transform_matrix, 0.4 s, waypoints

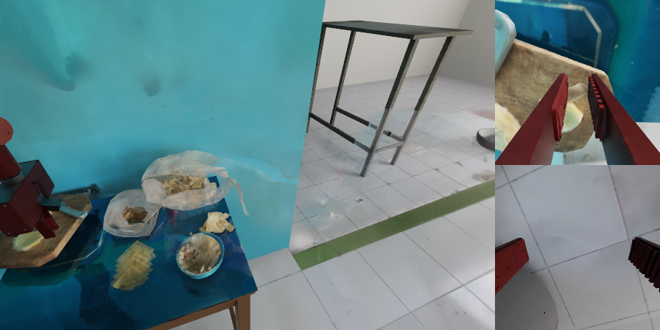R 375 -379 -426, 23 3 -97, 1 -100 -3, 92. L 715 500 96, 0 -1 -100, -94 -34 1, 17. Base. Camera 322 1 567, 82 0 -58, 0 -100 -1
right matrix: 0.972 0.008 0.233 0.375 0.001 -0.999 0.032 -0.379 0.233 -0.031 -0.972 -0.426; gripper: 0.092
left matrix: 0.336 -0.942 -0.004 0.715 -0.942 -0.336 -0.007 0.500 0.005 0.006 -1.000 0.096; gripper: 0.017
base: 0.000 0.000 0.000

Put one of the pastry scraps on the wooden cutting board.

right matrix: 0.972 0.006 0.235 0.374 -0.002 -0.999 0.032 -0.379 0.235 -0.031 -0.971 -0.426
left matrix: 0.339 -0.941 -0.003 0.713 -0.941 -0.339 0.001 0.504 -0.002 0.002 -1.000 0.078; gripper: 0.016
base: 0.000 0.000 0.001
